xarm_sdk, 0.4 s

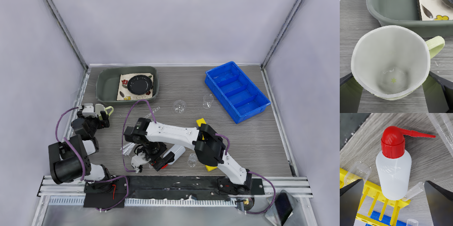R 122 40 81, -19 -18 -96, 67 69 -26, 86. L 335 389 77, 97 2 -26, 2 -100 -1, 76. Camera -171 -10 951, 51 3 -86, 1 -100 -2
right.set_servo_cartesian([122.2, 39.7, 81.2, -164.8, -0.8, 135.7])
right.set_gripper_position(850)
left.set_servo_cartesian([335.2, 388.8, 76.8, -178.9, -75.2, -0.2])
left.set_gripper_position(752)

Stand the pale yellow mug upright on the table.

right.set_servo_cartesian([122.0, 39.9, 81.3, -164.9, -1.0, 135.6])
left.set_servo_cartesian([332.0, 386.9, 70.6, -180.9, -73.9, 1.6])
left.set_gripper_position(850)
